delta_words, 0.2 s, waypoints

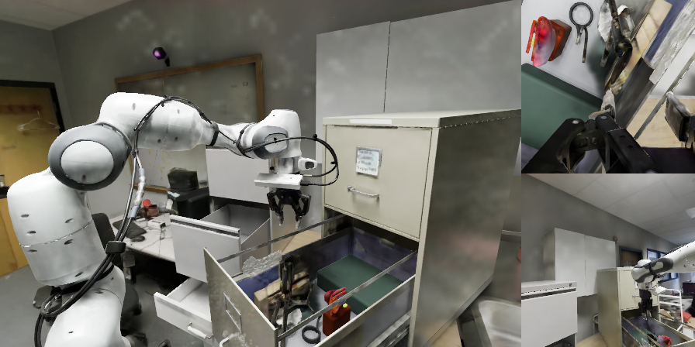R 78 348 744, 4 100 1, -87 2 50, 54. Camera 806, -1 24 97, 100 4 0

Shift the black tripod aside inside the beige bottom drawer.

R left 10 down 41 near 37 tipnear 1 cw 2 tipleft 2 open 1
